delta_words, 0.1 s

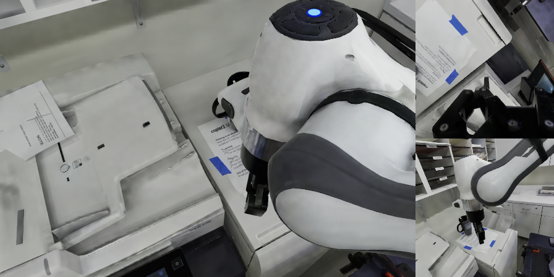R 81 503 234, -2 100 0, -21 -1 -98, 55. Camera 692, 0 82 57, 100 0 0

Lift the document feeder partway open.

R left 87 down 40 away 1 tipaway 2 ccw 20 tipright 1
